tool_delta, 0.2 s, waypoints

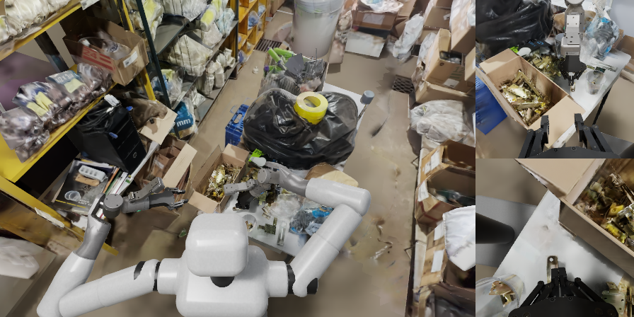R 18 1126 481, -48 87 -11, -23 0 97, 1. L -197 954 446, 85 40 34, 37 0 -93, 35. Camera 1199, 1 84 55, 100 -2 0

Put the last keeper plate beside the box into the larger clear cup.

R502490488500498498499 L500500500500500500501
